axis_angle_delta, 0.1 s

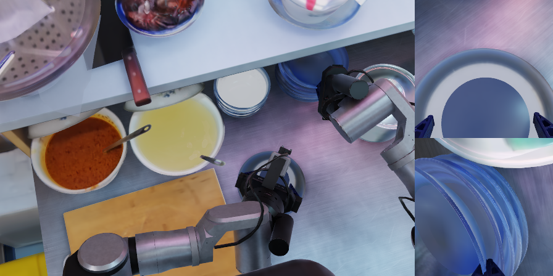R 548 -369 115, 57 -16 -81, -76 26 -59, 3. L 372 -200 61, 53 -45 -72, -64 -77 1, 83. Camera 124 31 1084, 36 -10 -93, -26 -96 0

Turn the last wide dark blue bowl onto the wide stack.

right position: 0.0 0.2 -0.4; rotation: 0.83 0.35 0.44 0.3; gripper: 0.0
left position: 0.0 -0.1 -0.3; rotation: -0.84 -0.23 -0.48 0.1; gripper: 8.0
